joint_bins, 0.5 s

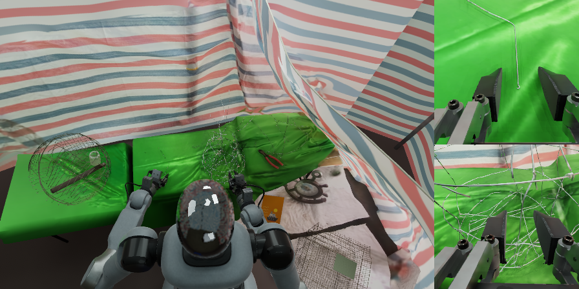R joints -88 70 17 123 18 -21 9, 450 -131 125, 91 23 -35, 21 -97 -8, 28. L joints 72 -53 -19 -104 -30 28 2, 505 251 12, 77 -26 -59, -31 -95 1, 39. Camera -160 -10 1351, 54 -3 -84, -3 -100 2

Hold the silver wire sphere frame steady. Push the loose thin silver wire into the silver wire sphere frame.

128 126 127 128 130 128 130 72 126 130 134 133 126 121 126 99
